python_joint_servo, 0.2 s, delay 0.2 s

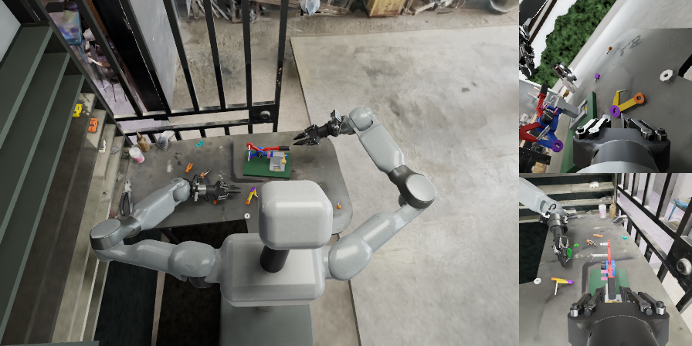R joints 40 33 -71 75 61 -17 -70, 571 -141 228, 9 78 -62, 99 -11 0, 28. L joints -8 -16 68 -102 -7 -38 19, 413 126 53, 16 -90 -40, -65 20 -73, 20. Camera -184 39 1283, 49 -1 -87, -2 -100 0
right.servo_j([0.703, 0.584, -1.232, 1.302, 1.063, -0.292, -1.222])
right.gripper.move(0.028)
left.servo_j([-0.148, -0.279, 1.183, -1.778, -0.123, -0.671, 0.329])
left.gripper.move(0.020)

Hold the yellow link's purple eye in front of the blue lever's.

right.servo_j([0.702, 0.586, -1.234, 1.306, 1.059, -0.277, -1.223])
right.gripper.move(0.023)
left.servo_j([-0.168, -0.267, 1.179, -1.785, -0.150, -0.663, 0.379])
